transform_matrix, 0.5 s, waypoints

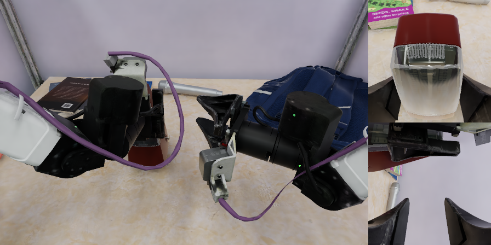R 286 -38 190, 44 90 -2, 0 2 100, 48. L 339 90 134, 96 -8 -25, -7 -100 5, 68. Camera -97 -4 464, 79 0 -62, 1 -100 1
right matrix: -0.897 0.002 0.442 0.286 0.442 0.021 0.897 -0.038 -0.007 1.000 -0.020 0.190; gripper: 0.048
left matrix: 0.256 -0.069 0.964 0.339 0.027 -0.997 -0.079 0.090 0.966 0.046 -0.254 0.134; gripper: 0.068

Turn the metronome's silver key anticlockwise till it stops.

right matrix: -0.897 0.002 0.442 0.286 0.442 0.022 0.897 -0.038 -0.008 1.000 -0.020 0.189
left matrix: 0.284 -0.008 0.959 0.333 -0.020 -1.000 -0.002 0.110 0.959 -0.018 -0.284 0.116; gripper: 0.027
